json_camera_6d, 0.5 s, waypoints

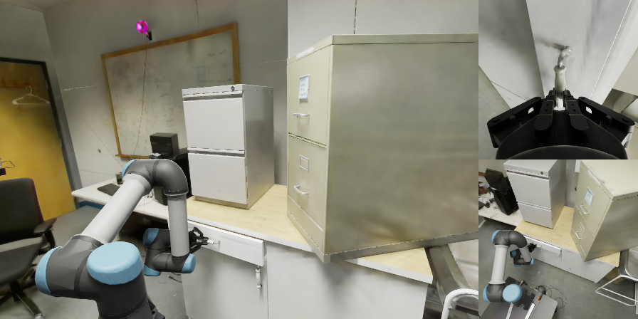R -174 417 1189, 79 26 56, 19 -96 18, 12. Camera 592, -5 -97 -24
{"arm": {"position": [-0.174, 0.417, 1.189], "rotation": [-0.586, 0.036, 0.809, 0.192, -0.964, 0.182], "gripper": 0.012}}

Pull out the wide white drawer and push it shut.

{"arm": {"position": [-0.163, 0.413, 1.207], "rotation": [-0.587, 0.036, 0.808, 0.194, -0.964, 0.184], "gripper": 0.000}}
